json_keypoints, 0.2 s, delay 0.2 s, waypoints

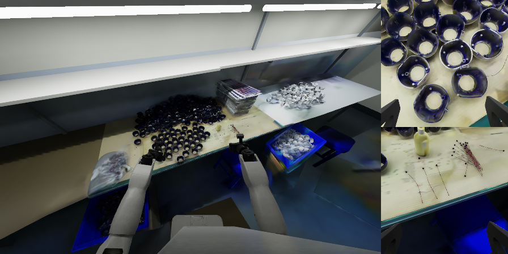R 600 -292 197, 79 -9 -60, -1 -99 13, 89. L 558 308 127, 63 -10 -77, -21 -98 -5, 89. Base. Camera 157 62 913, 65 0 -76, 0 -100 0
{"right": {"points": [504.8, -280.5, 269.3, 600.6, -237.5, 189.6, 599.0, -345.7, 204.0]}, "left": {"points": [482.0, 319.4, 219.3, 546.2, 254.6, 124.1, 568.9, 361.4, 129.5]}, "base": [0.0, 0.0, 0.000]}

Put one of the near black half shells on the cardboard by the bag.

{"right": {"points": [504.8, -280.6, 269.4, 600.6, -237.6, 189.6, 599.0, -345.8, 204.1]}, "left": {"points": [471.3, 341.0, 196.2, 527.8, 275.8, 96.4, 553.1, 382.0, 101.3]}, "base": [-0.2, 0.1, 0.000]}
